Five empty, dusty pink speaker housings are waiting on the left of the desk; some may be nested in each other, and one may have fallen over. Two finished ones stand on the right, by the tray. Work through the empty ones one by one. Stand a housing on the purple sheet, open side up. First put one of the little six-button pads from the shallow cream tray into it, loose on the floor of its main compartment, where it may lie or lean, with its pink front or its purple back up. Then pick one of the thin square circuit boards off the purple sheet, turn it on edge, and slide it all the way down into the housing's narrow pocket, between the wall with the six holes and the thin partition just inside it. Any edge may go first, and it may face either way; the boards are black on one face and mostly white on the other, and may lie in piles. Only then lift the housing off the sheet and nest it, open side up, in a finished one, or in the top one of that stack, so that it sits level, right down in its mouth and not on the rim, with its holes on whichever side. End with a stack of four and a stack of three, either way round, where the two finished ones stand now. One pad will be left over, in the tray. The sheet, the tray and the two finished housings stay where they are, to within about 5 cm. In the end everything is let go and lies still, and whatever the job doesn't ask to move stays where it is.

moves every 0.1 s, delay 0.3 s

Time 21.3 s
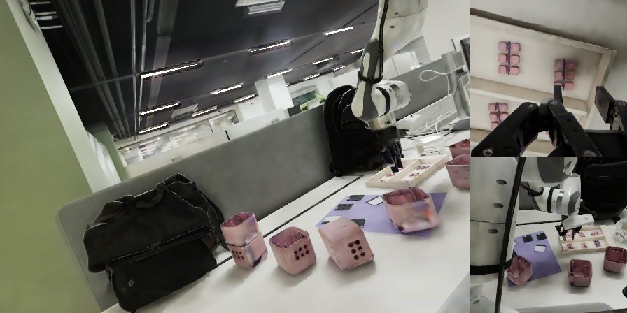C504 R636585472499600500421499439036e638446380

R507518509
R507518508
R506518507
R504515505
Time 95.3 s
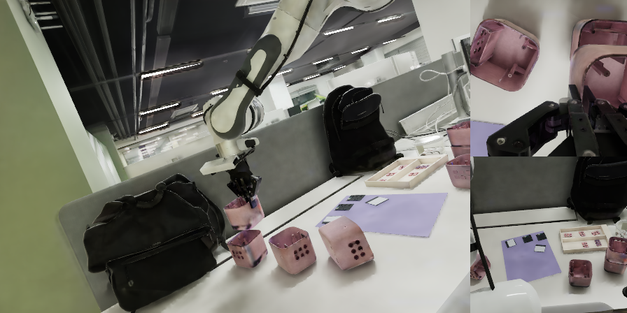C504 R497556431498600504425496566004e589450362

R544496490499499502496
R548496491499498503496
R541495492499499503496
R543495492499499503496
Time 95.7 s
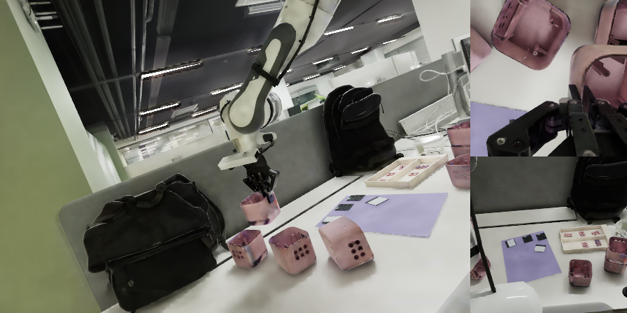C504 R510557431499600504423497563004e596443360

R544495492499499503496
R547496492499499503496
R540495493499500503496
R541494494499500503496
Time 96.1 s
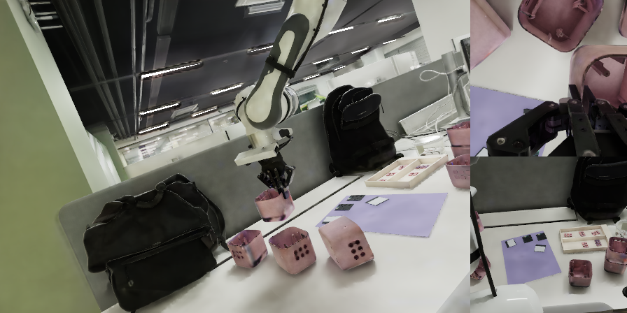C504 R523558430499600503421497561004e602437358

R543494494500500503496
R546495495500499503496
R540494495500500503496
R542494496500500503496
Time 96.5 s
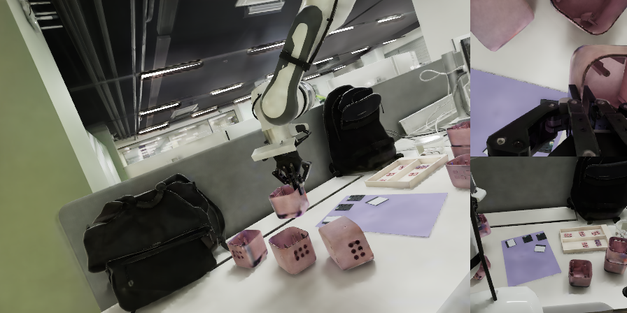C504 R535559430499600503419498559004e608433356

R543494496500500503496
R547494497500500503496
R540493497500500503496
R541493497501500504496
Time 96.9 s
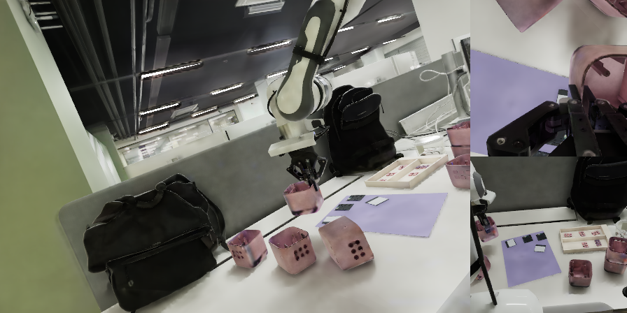C504 R547561429499600502417498556004e612430353

R542493497501500504496
R547494497501500503496
R540493497501500503496
R541493498501500503496
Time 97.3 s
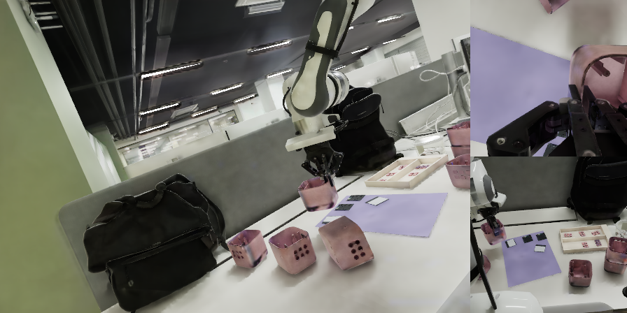C504 R559562429499600502416498554004e617427351

R541493498501500503496
R546494498501500503496
R538493498501501503496
R540493498501501504496
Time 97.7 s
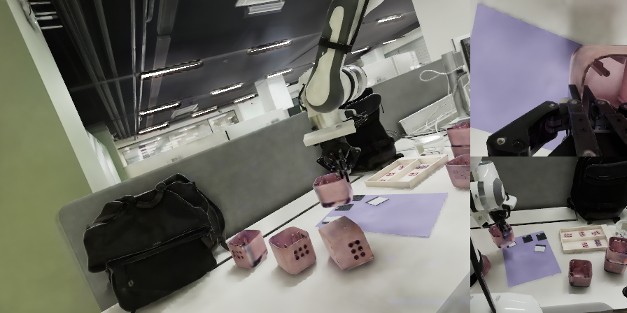C504 R572563429499600501414499551004e621425348

R541493498502500504496
R545494498502500504496
R539493499502501503496
R540493499502501503496
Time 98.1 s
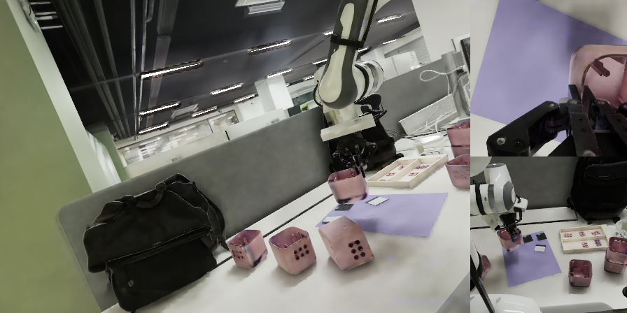C504 R584564429499600500413499549004e624424346

R540493499502500503496
R544493499502500503496
R537493499502501503496
R539493499502501503496
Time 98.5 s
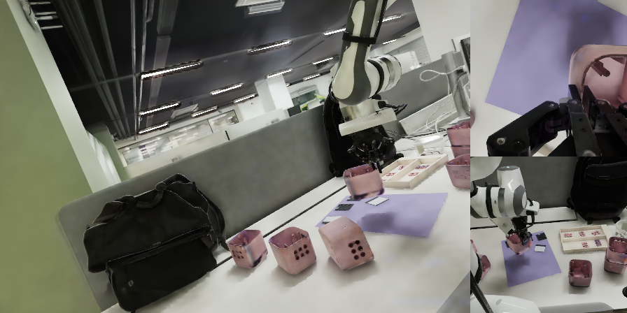C504 R597565428499600500412499547004e627423345

R540493499502500503496
R544493499502500503496
R537493500502501503496
R537497500503501503496
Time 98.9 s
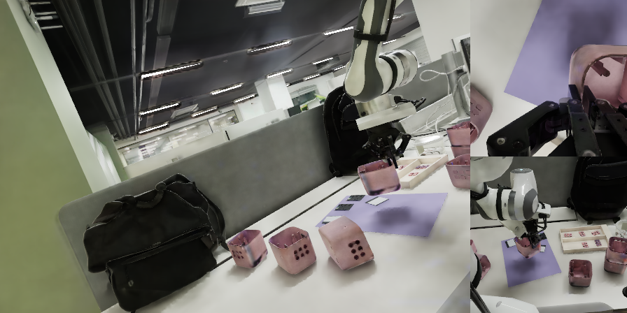C504 R609566428499600500411499545004e630422344

R537502500503500503496
R532503500503500503496
R524513500502501503496
R514523502502502503496
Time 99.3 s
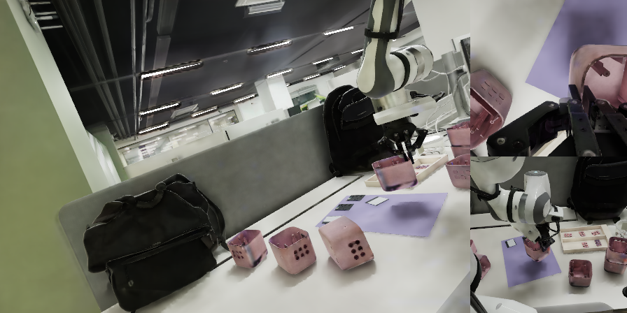C504 R621567428499600500410499543004e632422344

R506531503502503502496
R503534505502503502496
R502530506501503501496
R501524506501503501496
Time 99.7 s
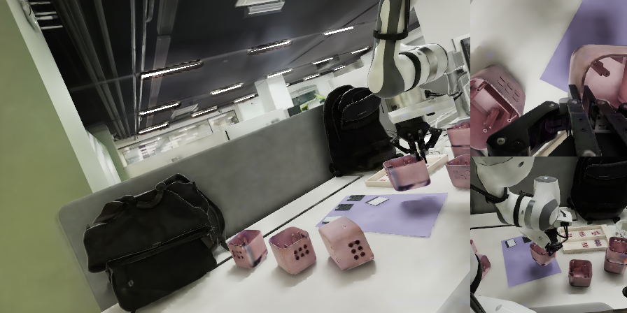C504 R628571427497600501409497541004e633423345

R501518508501503501496
R500512509502503502496
R500509509502503502496
R501507508502503502496
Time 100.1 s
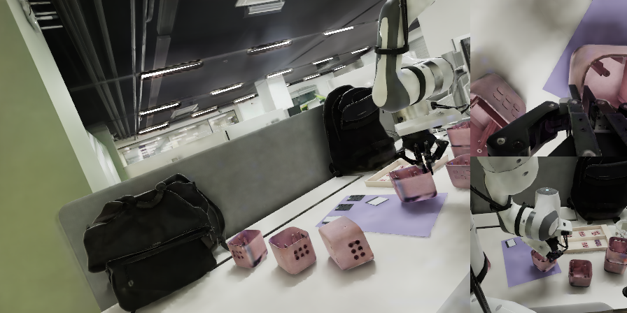C504 R629580425498600500409498541004e632426353

R502506507502503501496
R503506506502503501496
R503505505502503501496
R503504503502503501496
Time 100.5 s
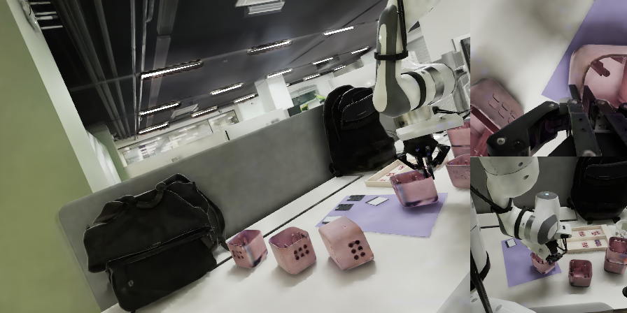C504 R628583425497600500409497541004e632427356

R503503500502503501496
R503501501502503501532
R503500501501503501532
R503500501501503501532
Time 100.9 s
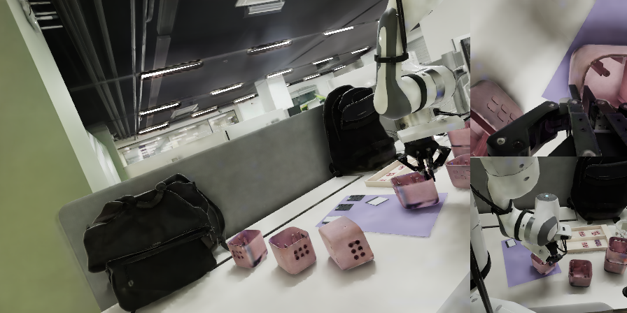C504 R629584425497600500409497541004e632428357

R503500502501503501521
R503500502501503501510
R503500502501503501500
R503500502
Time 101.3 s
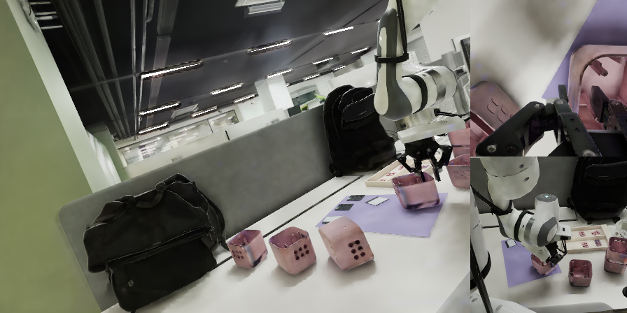C504 R628585425497600501409497541031e632428357

R503500501
R502500501
hold
hold
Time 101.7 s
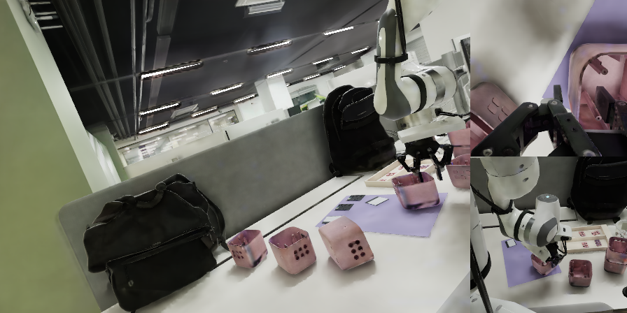C504 R629585425496600501410496543036e632428357

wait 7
R500493500
R500486500
R499476500
R498465500
R501455506500495500500
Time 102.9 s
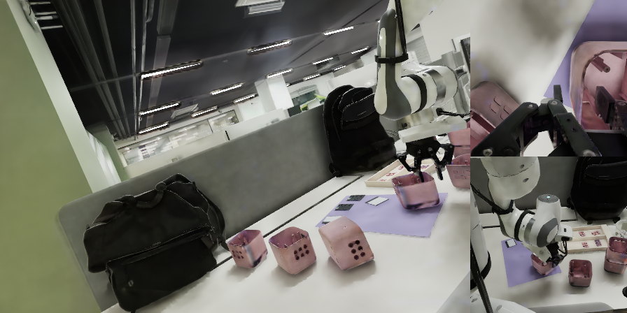C504 R630584425496600502410496543036e632428357

R504448512500492500500
R511461523500486499510
R516478533500481499510
R516492530499483498510
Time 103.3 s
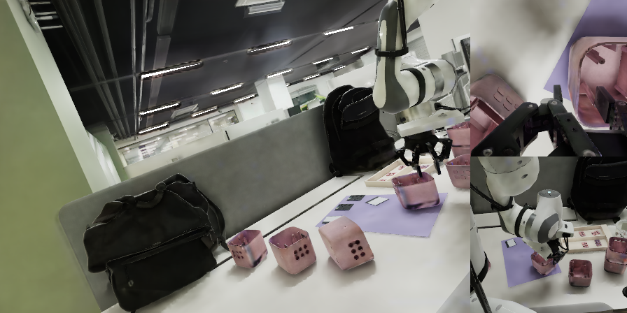C504 R630579427496600502409495542036e632426353

R520504535498482498500
R521511539498481498500
R519513536498483498500
R519515540497482498500
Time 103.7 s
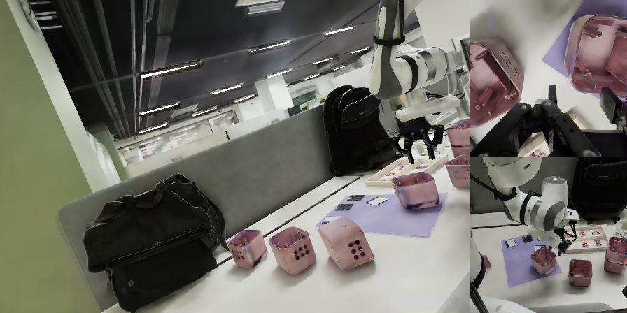C504 R633571434495600503404495527046e634424350

R518515543497481498500
R514511538498483498500
R516511541498482498500
R518512542498480498500
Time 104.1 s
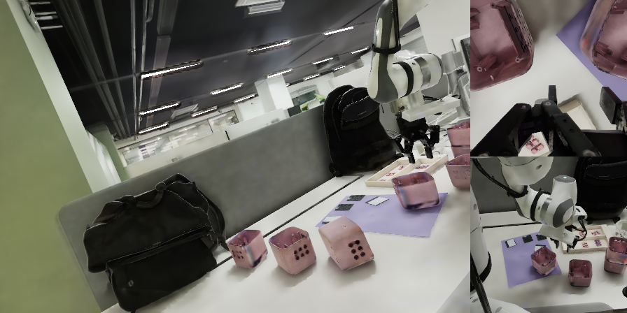C504 R639574443496600503400496509046e635428358

R516510537498483498500
R518511540498482498500
R519512543498481498500
R516510537498483499500
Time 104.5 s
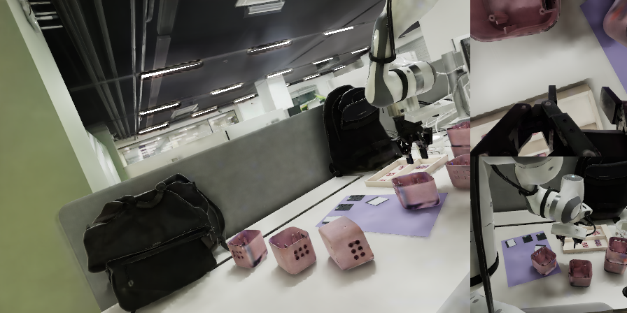C504 R643577453497600502400497491046e636433366

R517511541498482499500
R519512542498481498500
R516510538498483498500
R516511536498484498500
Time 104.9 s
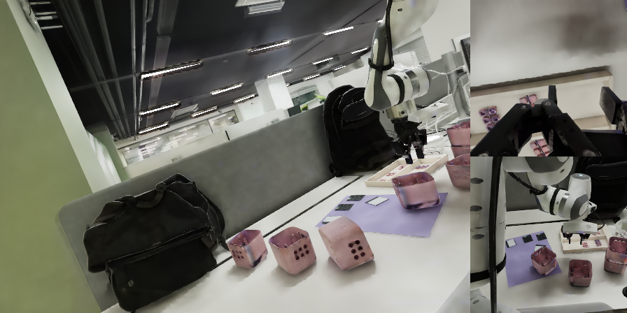C504 R648580463498600502404498473046e639439373

R514511533498486498500
R513510529498487499500
R512509526498489499500
R510507522498491499500
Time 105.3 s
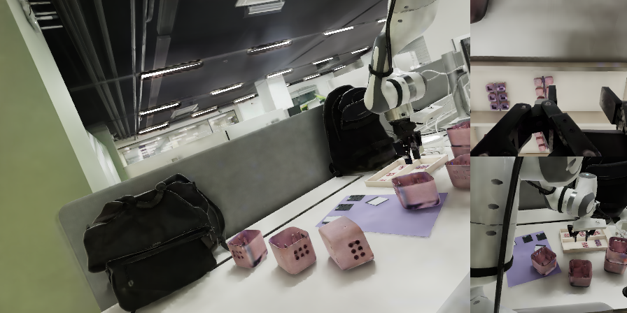C504 R653583472499600502410500457046e642445379

R508507517498494499500
R506508512498496499500
R504508508498497499500
R504509507498498499500
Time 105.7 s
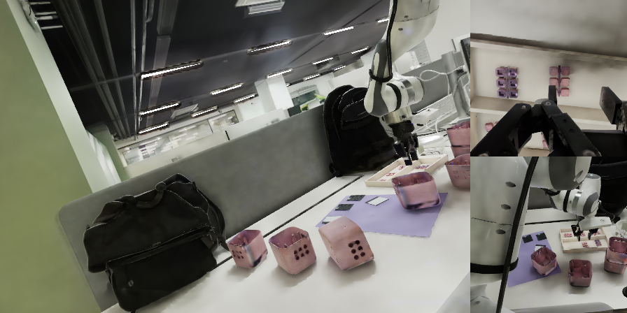C504 R655586478499600501415500448046e644450383

R504508506
R504507507
R504504507
R504502507
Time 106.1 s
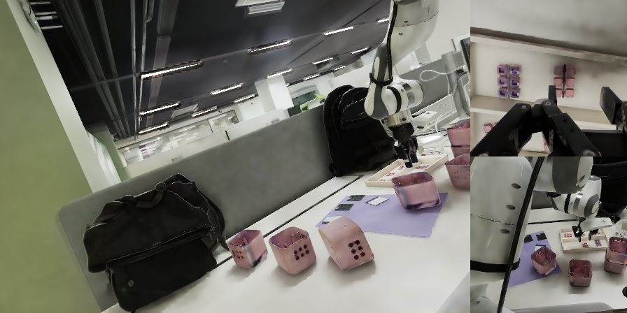C504 R656589480499600501416500446046e644453385

R504500506
R504499506
R503499504
R502500502
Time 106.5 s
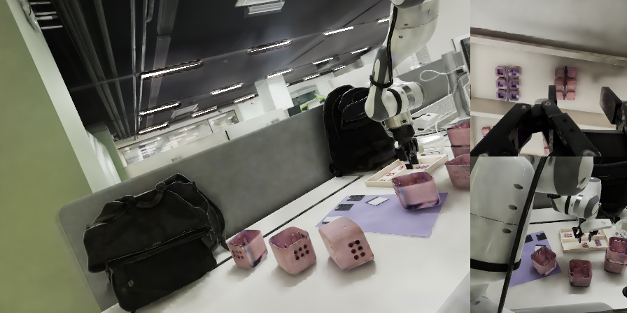C504 R656591480499600500416499446046e644454386

hold
hold
R498500499
R498500499
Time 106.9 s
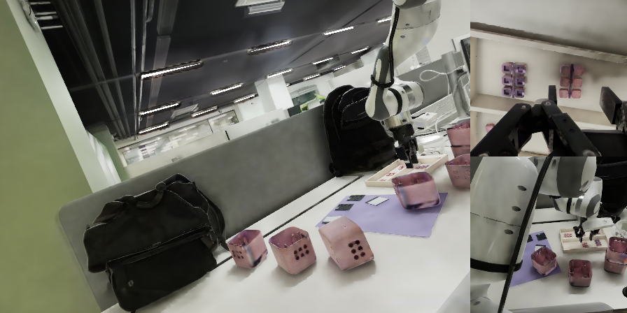C504 R657590481500600500417500444046e646455387

hold
hold
hold
hold
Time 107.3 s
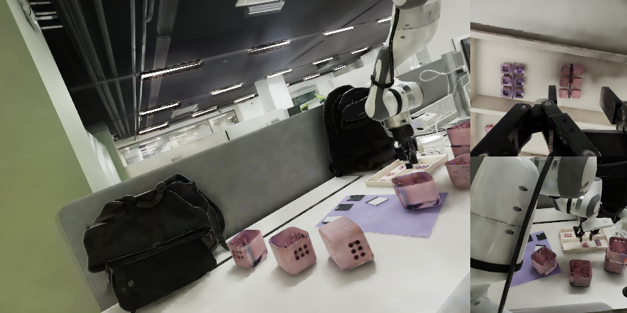C504 R657591481499600500416499445046e646455387

R502503504500499499500
R503507508500498499500
R503512508
R503517507
R503519504
R502519502
R502516502
